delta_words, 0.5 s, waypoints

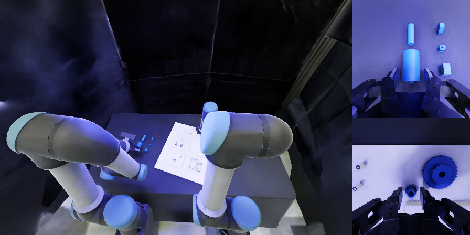R 170 892 593, -1 100 0, 94 1 -34, 31. L -287 893 515, 16 87 47, 94 0 -34, 45. Camera 932, -2 76 65, 100 2 0

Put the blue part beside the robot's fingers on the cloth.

R right 1 up 7 near 1 tipaway 0 close 31 L right 65 up 32 away 29 tipnear 21 tipleft 7 close 15
